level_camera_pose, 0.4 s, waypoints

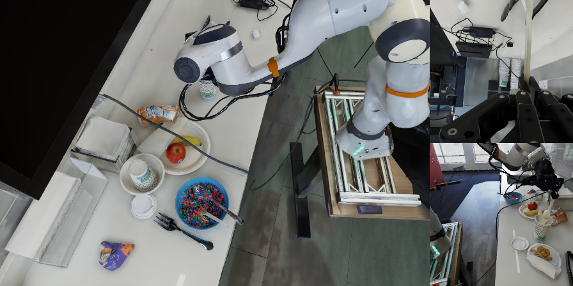R -26 742 784, 14 47 87, -99 4 14, 7. Camera 1027, -1 90 45, 100 1 0
R494686446514547587401504514007

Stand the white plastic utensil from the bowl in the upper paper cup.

R490685444512546588401500514000
